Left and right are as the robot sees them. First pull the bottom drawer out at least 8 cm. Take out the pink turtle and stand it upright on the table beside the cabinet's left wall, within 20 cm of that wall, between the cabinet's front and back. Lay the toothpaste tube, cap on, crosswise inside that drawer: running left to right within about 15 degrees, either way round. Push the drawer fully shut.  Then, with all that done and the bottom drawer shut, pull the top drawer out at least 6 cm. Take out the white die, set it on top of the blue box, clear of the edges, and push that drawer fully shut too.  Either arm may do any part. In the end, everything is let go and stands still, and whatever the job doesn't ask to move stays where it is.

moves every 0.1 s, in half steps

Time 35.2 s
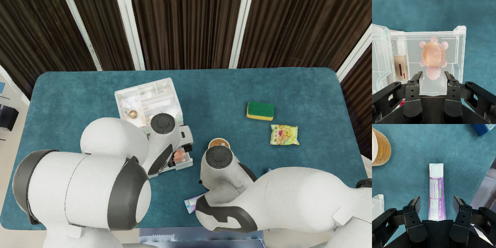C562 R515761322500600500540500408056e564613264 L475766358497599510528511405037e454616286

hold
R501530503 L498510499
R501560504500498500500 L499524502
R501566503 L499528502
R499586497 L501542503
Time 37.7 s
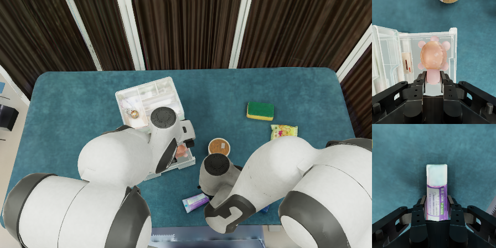C562 R514775322499600499539499408032e558618282 L477755357497599511529511405022e456613273

R522406491 L489470464
R527404490503496497490 L491486467
R529414489503494497490 L493492472
R528428487503496497490 L494492475
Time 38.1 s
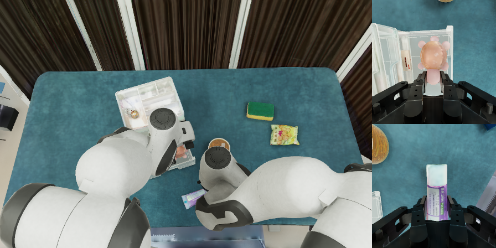C562 R514764323499600500539500408032e562614269 L477753355497599511529511405022e456612268

R525442483 L495488479
R521452482 L494488487
R517460481 L496490494
R517464483 L496496499
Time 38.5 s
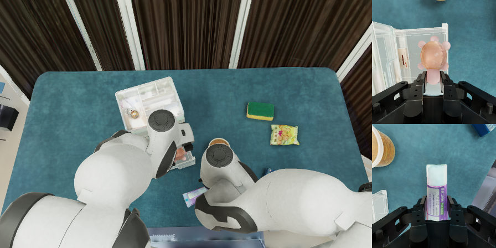C562 R515758323500600501539501408032e565612261 L476752353497599510528511405022e456612265

R515468482
R515468482 L499504502
R515468482 L501504503
R514474484 L501504503
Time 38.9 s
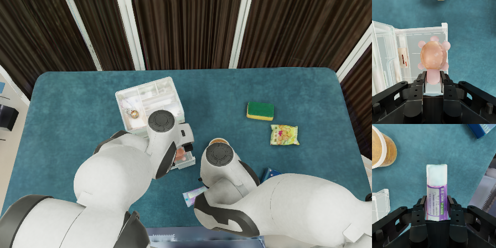C562 R515755323500600501539501408032e566612257 L476751353497599511528511405022e456612264

R514480484 L501504503
R514486484 L501504504
R514488484 L501504504
R515490482496496499490 L501504504
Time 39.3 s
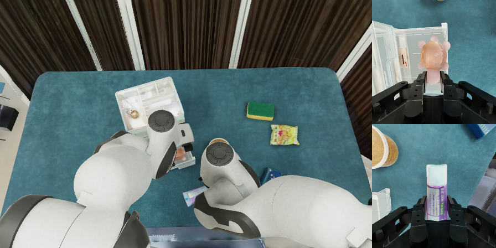C562 R515755323500600501539501408032e567612256 L476752352497599510528511405022e456612264

R514490484496496501490 L501504504
R511490487 L501502504
R508492490 L502500505
R506494496 L502500505
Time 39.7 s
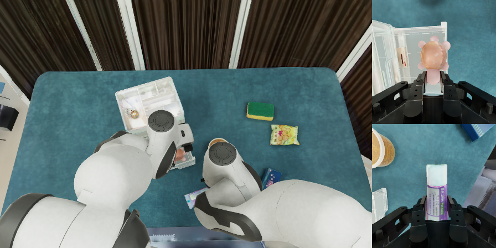C562 R517753321500600500541500409032e568612253 L476752352497599510528510405022e456612265

R503498499 L502498505
L501498504
hold
hold
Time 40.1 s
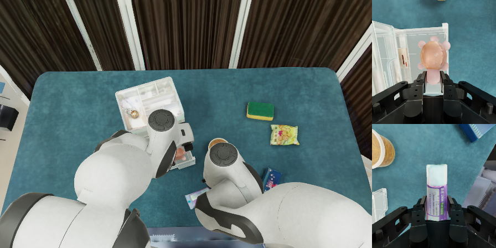C562 R517753321500600500541500409032e568612252 L476752353497599510528511405022e456612265

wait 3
R497504501
R497504501
R497502501
hold
R497500503
R495500502
R495498502
R495498502 L474498484
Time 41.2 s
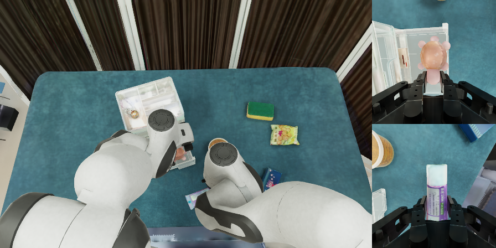C562 R517753321500600500541500409032e568612252 L476752353497599510528511405022e456612265

R497498503 L447496471
L424494458
L434490460
L429488456
